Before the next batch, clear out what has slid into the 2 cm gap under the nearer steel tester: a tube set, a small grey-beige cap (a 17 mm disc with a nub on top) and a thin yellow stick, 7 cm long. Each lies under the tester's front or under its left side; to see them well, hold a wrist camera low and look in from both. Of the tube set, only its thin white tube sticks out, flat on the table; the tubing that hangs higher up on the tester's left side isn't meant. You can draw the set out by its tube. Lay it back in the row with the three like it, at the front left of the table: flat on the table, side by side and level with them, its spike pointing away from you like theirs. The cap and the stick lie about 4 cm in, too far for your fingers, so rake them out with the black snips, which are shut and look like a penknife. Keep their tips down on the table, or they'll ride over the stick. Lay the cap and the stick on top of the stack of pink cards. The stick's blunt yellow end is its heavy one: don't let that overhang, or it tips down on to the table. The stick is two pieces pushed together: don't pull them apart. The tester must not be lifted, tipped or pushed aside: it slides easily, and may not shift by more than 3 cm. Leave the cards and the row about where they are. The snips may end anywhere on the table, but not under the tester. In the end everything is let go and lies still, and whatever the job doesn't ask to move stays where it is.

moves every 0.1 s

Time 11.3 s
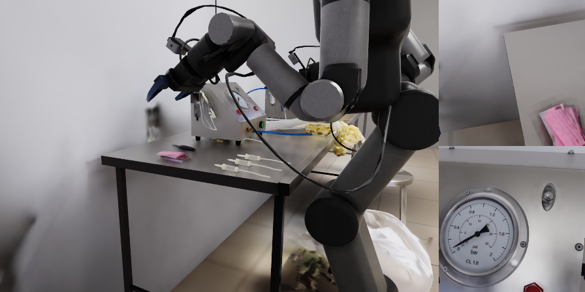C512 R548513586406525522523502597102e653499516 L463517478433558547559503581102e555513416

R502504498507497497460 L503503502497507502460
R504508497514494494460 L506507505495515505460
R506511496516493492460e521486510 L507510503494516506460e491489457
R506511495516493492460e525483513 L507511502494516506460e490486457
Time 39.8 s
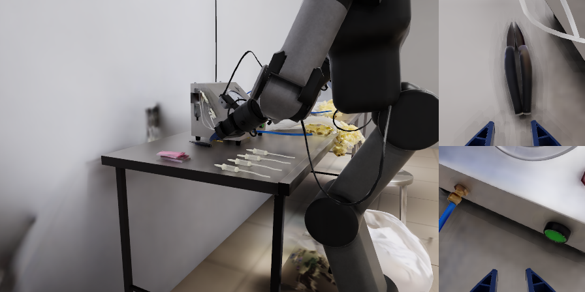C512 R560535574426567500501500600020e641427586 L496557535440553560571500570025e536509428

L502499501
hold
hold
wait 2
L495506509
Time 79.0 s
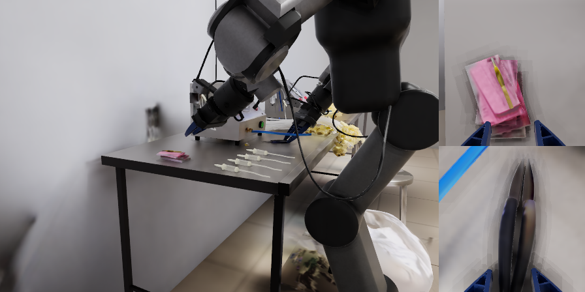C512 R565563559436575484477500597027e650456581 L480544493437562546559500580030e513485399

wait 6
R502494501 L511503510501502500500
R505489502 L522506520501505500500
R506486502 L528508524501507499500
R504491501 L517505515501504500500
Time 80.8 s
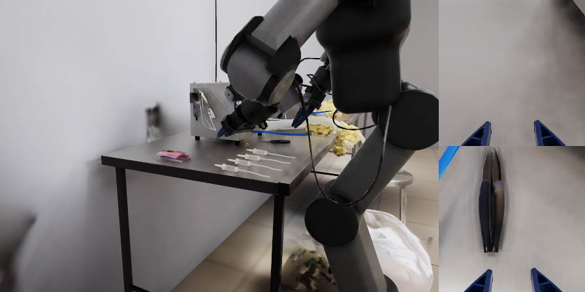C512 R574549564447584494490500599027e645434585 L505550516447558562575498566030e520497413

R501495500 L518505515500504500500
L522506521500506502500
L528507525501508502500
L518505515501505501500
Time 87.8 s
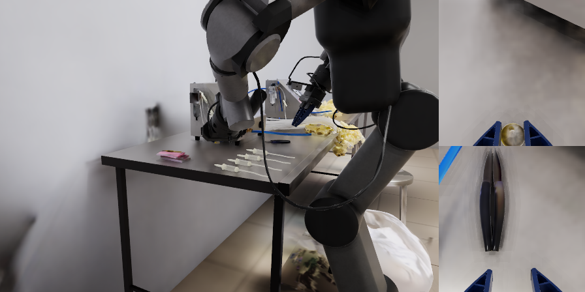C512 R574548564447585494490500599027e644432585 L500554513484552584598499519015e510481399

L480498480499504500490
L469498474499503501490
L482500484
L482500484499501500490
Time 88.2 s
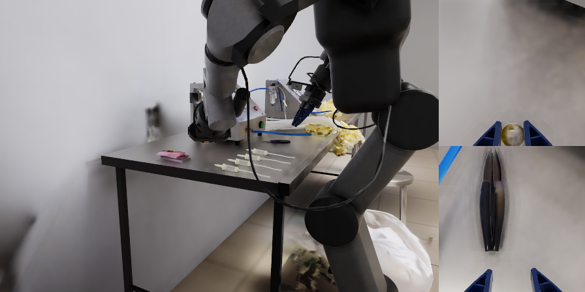C512 R574548564447585494490500599027e644432585 L491552506488552585599500515015e511477394

L479498479499503500490
L469498473499503501490
L483500484
L482500484499501500490
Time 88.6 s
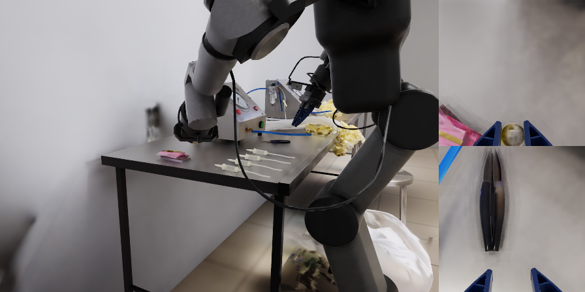C512 R574548564447585494490500599027e644432585 L483551498491552585599500510015e512476391

L480498479499504500490
L472498475
L482499484500501500490
L487500487
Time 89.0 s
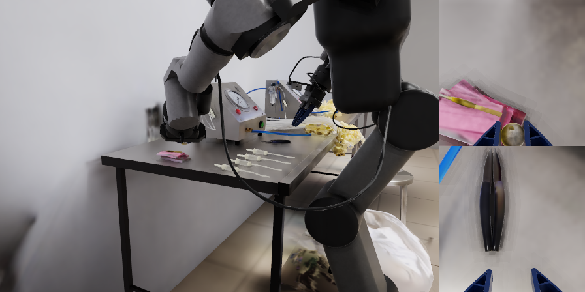C512 R574548564447585494490500599027e644432585 L475550491494553585600501507015e512475389

L487500487500502499490
L488500488
L489499491
L492499493500501500490
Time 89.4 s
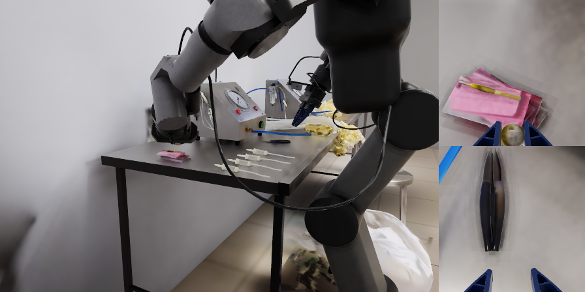C512 R574548564447585494490500599027e644432585 L471550487496553585600500505015e512475390

L493500493
L495500495
L496500496
L496500496500501499490
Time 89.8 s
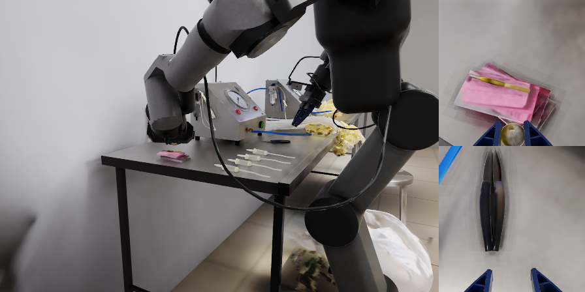C512 R574548564447585494490500599027e644432585 L468549485497553585600500504015e512475390

L495500496
L495500496
L498500498
hold
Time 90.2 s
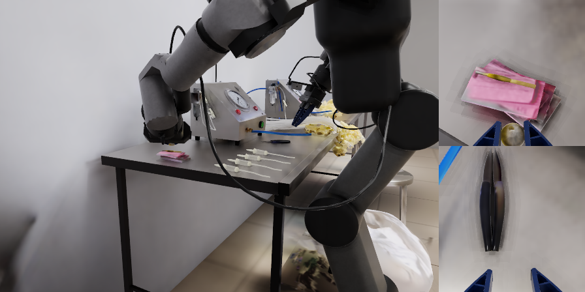C512 R574548564447585494490500599027e644432585 L467549483497553585600500503015e512475391

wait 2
L503507509
L505513517
L506514517
L503508508
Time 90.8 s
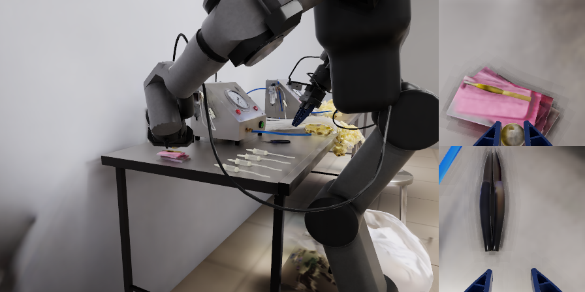C512 R574548564447585494490500599027e644432585 L469553489497553585600500503015e511478394

L501507507
L501508508
L502508508
L501507506
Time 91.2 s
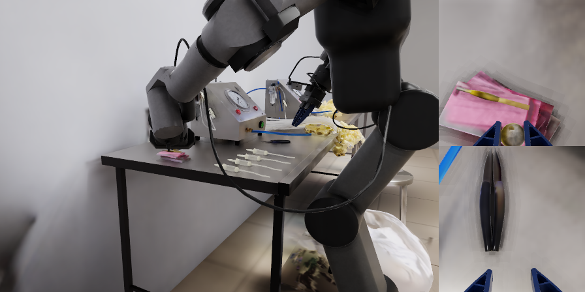C512 R574548564447585494490500599027e644432585 L469555492497553585600500503015e511480397

L500505503
L500504503
L500505503
L501505504
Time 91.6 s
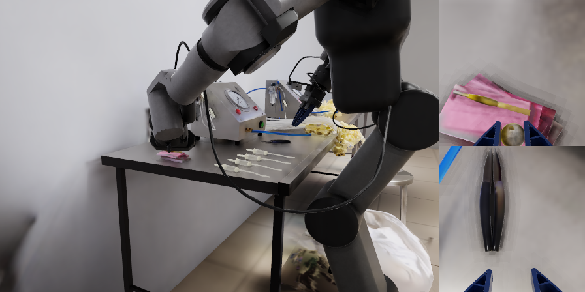C512 R574548564447585494490500599027e644432585 L469557494497553585600500504015e511481398

L501505503
L501504502
L500504502
L500503501499500501514
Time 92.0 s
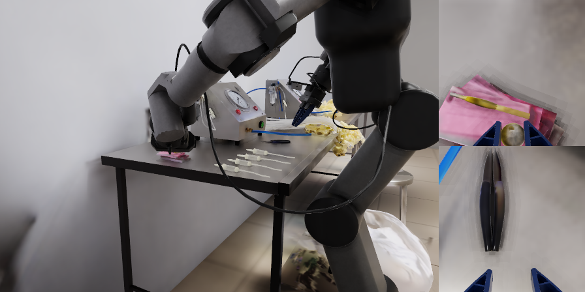C512 R574548564447585494490500599027e644432585 L469558495497553585600500504016e511482400

L500502500499501501507
hold
hold
hold
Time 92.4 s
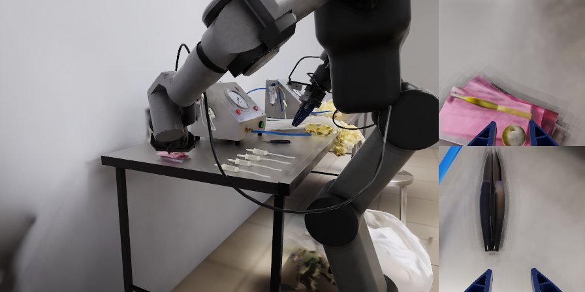C512 R574548564447585494490500599027e644432585 L469558495497553585600500503022e511481399

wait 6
L501489494
L501479488
L499472478500499500518
L500468472500499500518
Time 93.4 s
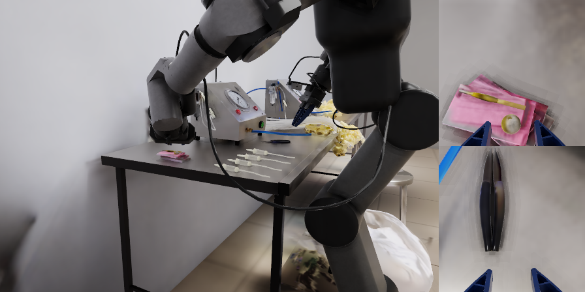C512 R574548564447585494490500599027e644432585 L470551490498553585600500502030e510476393

L499467468500499500510
L500467468
L501481481
L500494495
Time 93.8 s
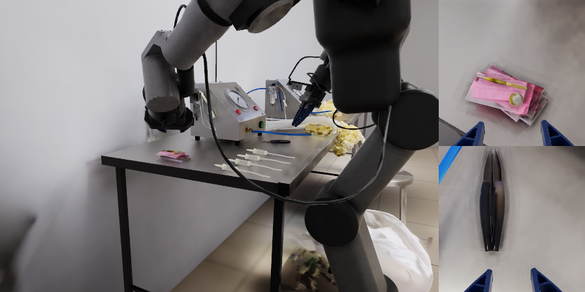C512 R574548564447585494490500599027e644432585 L469540479497554584600500504039e513465383

hold
hold
hold
hold
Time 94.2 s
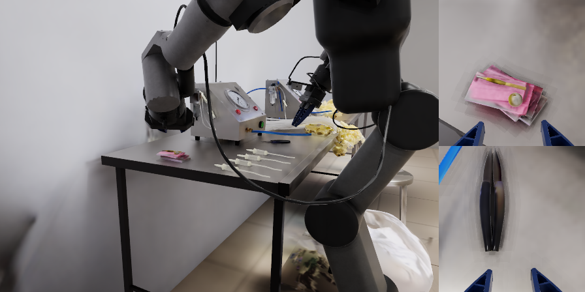C512 R574548564447585494490500599027e644432585 L469540479497554584600500503039e513465383

hold
hold
hold
hold
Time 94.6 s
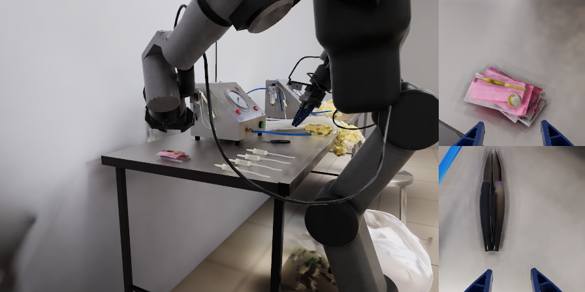C512 R574548564447585494490500599027e644432585 L469539479497553585600500503039e513465383

hold
hold
hold
hold
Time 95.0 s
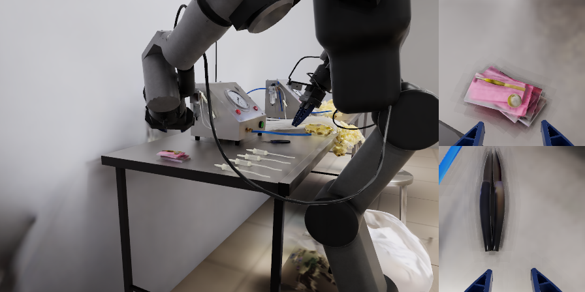C512 R574548564447585494490500599027e644432585 L469539479497553585600500503039e513465383

done
